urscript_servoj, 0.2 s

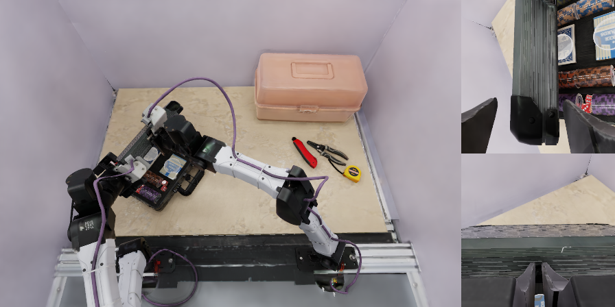R joints 59 128 120 -7 -1 -1, 344 261 243, 49 83 -28, 86 -51 0, 8. L joints 18 35 44 -37 22 56, 244 341 235, 89 -11 -44, -40 -67 -63, 72. Camera -83 7 925, 47 0 -88, -1 -100 -1
servoj([1.0233, 2.2386, 2.0857, -0.1167, -0.0121, -0.0231]) # right
rq_move(232) # right
servoj([0.3118, 0.6022, 0.7703, -0.6425, 0.3865, 0.9692]) # left
rq_move(51) # left

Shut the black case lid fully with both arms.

servoj([1.0241, 2.2427, 2.0933, -0.1508, -0.0111, -0.0216]) # right
rq_move(255) # right
servoj([0.3502, 0.6248, 0.7208, -0.5885, 0.4398, 0.9978]) # left
rq_move(53) # left
